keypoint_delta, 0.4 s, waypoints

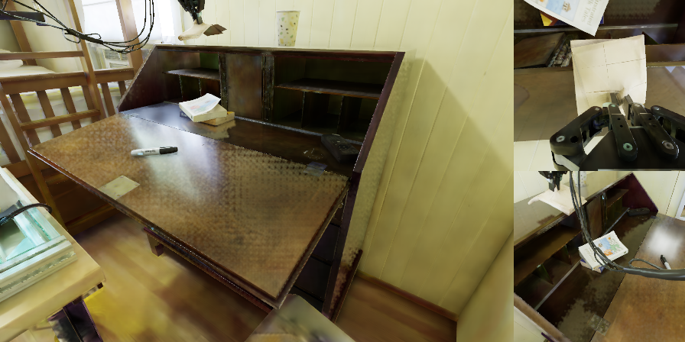R -221 -53 1090, 19 93 31, -80 -3 59, 14. Camera 285, 0 47 88, 100 -1 0

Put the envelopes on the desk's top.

R532506547503491522525493505
